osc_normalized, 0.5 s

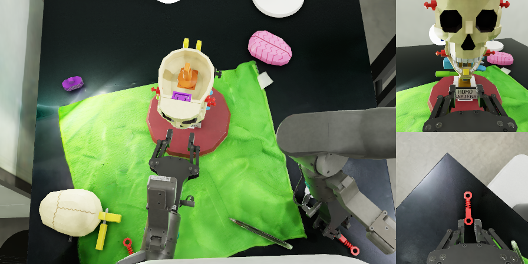R 185 -242 45, -37 -35 -86, -68 73 0, 17. L 350 45 93, 98 -20 -7, -20 -98 -1, 33. Camera 105 19 891, 30 -1 -95, -3 -100 0

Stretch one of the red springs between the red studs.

[-0.006, -0.009, -0.017, -0.011, -0.012, 0.011, 0.56, -0.146, 0.039, 0.001, 0.082, 0.005, -0.167, 0.08]
